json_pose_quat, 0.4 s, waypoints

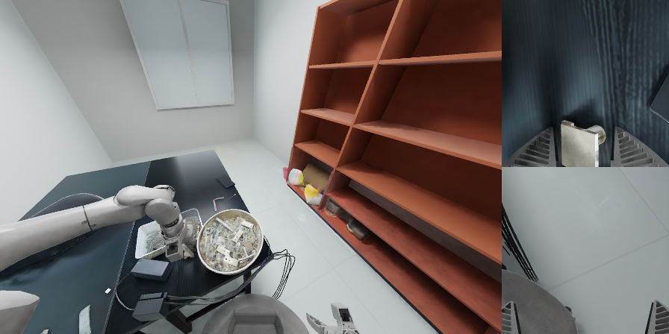R 203 -283 -177, 50 -2 -87, 0 -100 2, 119. L 355 301 20, 3 1 -100, -35 94 0, 51. Base. Camera 48 23 675, 84 1 -54, 1 -100 0
{"right": {"position": [0.203, -0.283, -0.177], "rotation": [0.009, 0.966, 0.001, 0.258], "gripper": 0.119}, "left": {"position": [0.355, 0.301, 0.020], "rotation": [0.014, -0.179, 0.984, 0.003], "gripper": 0.051}, "base": [0.000, 0.000, 0.000]}

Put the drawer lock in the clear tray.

{"right": {"rotation": [0.010, 0.966, 0.002, 0.258]}, "left": {"position": [0.357, 0.302, 0.020], "rotation": [0.015, -0.178, 0.984, 0.003], "gripper": 0.052}, "base": [0.000, 0.000, -0.001]}
